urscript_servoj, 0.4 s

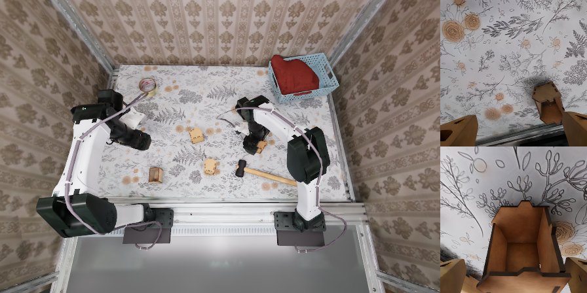R joints 30 126 98 -78 7 -26, 316 -147 52, -19 -24 -95, 83 -55 -2, 74. L joints 6 86 77 -76 2 22, 271 333 173, 7 -3 -100, -26 -97 1, 66. Camera 23 21 850, 33 0 -94, 2 -100 1
servoj([0.5254, 2.1958, 1.7151, -1.3657, 0.1160, -0.4544]) # right
rq_move(53) # right
servoj([0.1037, 1.5057, 1.3489, -1.3351, 0.0334, 0.3817]) # left
rq_move(73) # left

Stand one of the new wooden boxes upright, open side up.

servoj([0.5268, 2.1657, 1.7038, -1.3493, 0.1245, -0.4506]) # right
rq_move(52) # right
rq_move(71) # left
